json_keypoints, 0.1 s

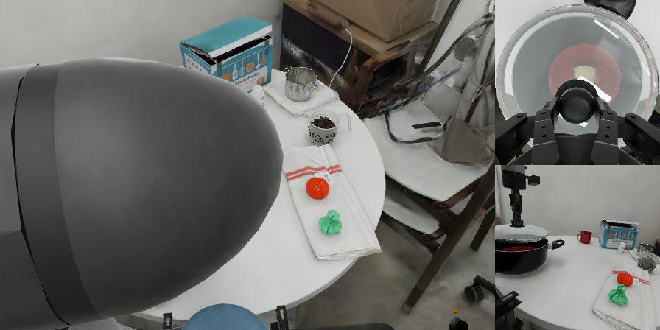R 351 118 197, 0 0 -100, -57 -82 0, 41. Camera -199 30 851, 67 -18 -72, -26 -97 0
{"arm": {"points": [351.6, 117.4, 317.1, 369.1, 142.8, 197.1, 333.8, 92.5, 197.0]}}

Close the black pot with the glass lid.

{"arm": {"points": [351.5, 117.3, 298.4, 357.5, 126.3, 178.5, 345.3, 108.9, 178.4]}}
